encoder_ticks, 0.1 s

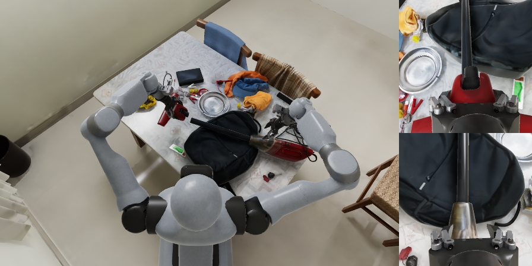R joints -106 -29 60 83 49 -16 -69, 488 -377 156, 11 32 -94, 96 -27 2, 70. L joints 119 64 -67 -68 -67 -10 61, 589 92 198, 0 -48 -88, -94 30 -16, 81. Camera -169 1 1318, 49 -1 -87, 0 -100 1
847,1716,2727,2995,2602,1867,1260,70,3404,2778,1286,1278,1286,1939,2743,81

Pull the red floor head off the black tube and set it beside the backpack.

939,1722,2597,2935,2521,1930,1189,70,3404,2778,1286,1278,1286,1939,2743,39
